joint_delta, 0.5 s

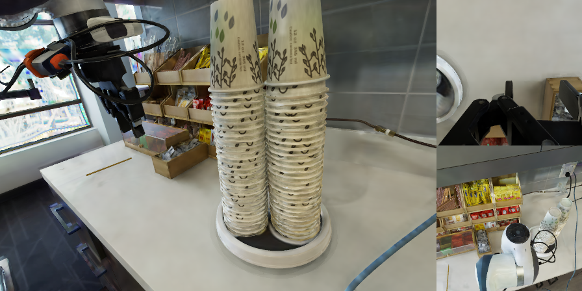R joints -2 -35 -7 -149 -2 123 -7, 399 -60 215, 17 3 -99, 1 100 3, 57. Camera 201 -502 341, 67 64 -38, 65 -75 -11

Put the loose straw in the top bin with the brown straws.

R536541570482528546595465
